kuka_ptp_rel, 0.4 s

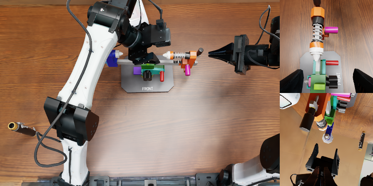R joints -13 100 95 -78 -61 79, 367 -179 271, 26 83 -49, -95 14 -28, 4. L joints -20 124 131 -80 39 65, 396 -14 240, -2 -66 -75, -100 4 -1, 60. Camera 49 44 896, 31 -1 -95, -2 -100 0

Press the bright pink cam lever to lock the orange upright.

R: PTP_REL {A1 3.61, A2 -2.50, A3 -1.87, A4 2.30, A5 6.87, A6 -4.32}
R: GRIP(3.5)
L: PTP_REL {A1 3.01, A2 -8.78, A3 -7.45, A4 -4.29, A5 -5.39, A6 2.55}
L: GRIP(60.6)
